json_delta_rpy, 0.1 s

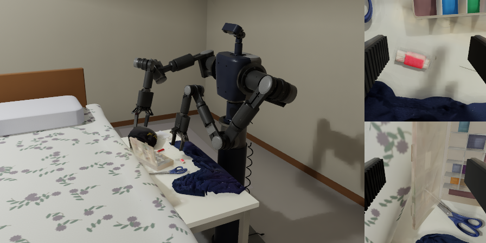R 571 -19 226, 24 13 -96, -86 -42 -28, 66. L 385 50 97, 19 -4 -98, 32 -94 10, 66. Camera 948 1676 879, -32 -88 -34, -94 34 0

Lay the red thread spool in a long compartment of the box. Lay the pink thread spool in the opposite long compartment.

{"right": {"grip": 0.90}, "left": {"position": {"x": -0.4, "y": 0.9, "z": -1.1}, "grip": 0.91}}
